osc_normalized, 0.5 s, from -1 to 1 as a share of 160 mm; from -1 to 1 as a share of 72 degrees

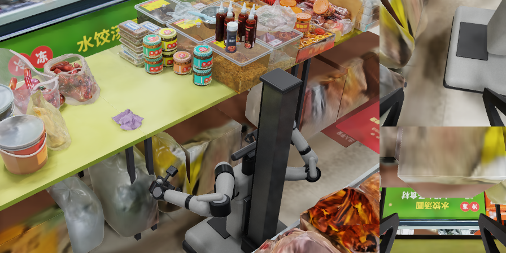R 268 -270 -222, 76 0 -65, 0 100 0, 89. L 232 294 -241, 11 -70 -71, -99 -15 0, 89. Base. Camera -1156 1301 1515, 61 -49 -62, -63 -78 0

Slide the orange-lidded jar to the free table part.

[-0.003, -0.004, 0.225, -0.002, -0.004, -0.004, -0.97, 0.007, 0.004, 0.225, 0.007, -0.003, -0.004, -0.98, 0.000, 0.000, 0.000]
